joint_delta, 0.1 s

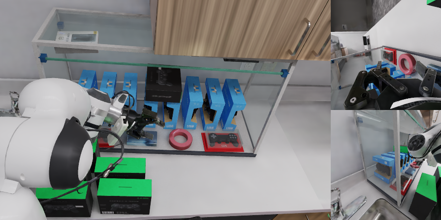R joints -11 12 0 -123 -73 109 43, 504 -312 160, -13 -89 -43, 7 42 -90, 82. Camera -122 -204 923, 69 -14 -71, -10 -99 10

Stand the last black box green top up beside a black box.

R513488500474404510536499
